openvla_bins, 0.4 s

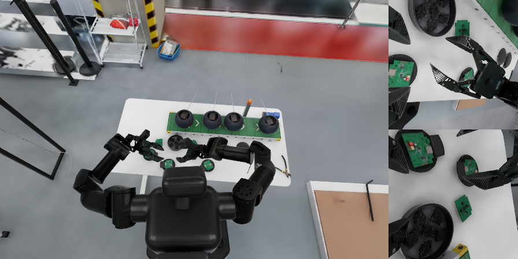R -105 158 1466, -69 12 72, 35 -81 47, 71. L -192 162 1406, 79 37 49, 12 69 -71, 68. Camera 1395, 1 -48 -88

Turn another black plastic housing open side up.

212 121 134 120 152 139 228 181 133 102 91 149 63 173
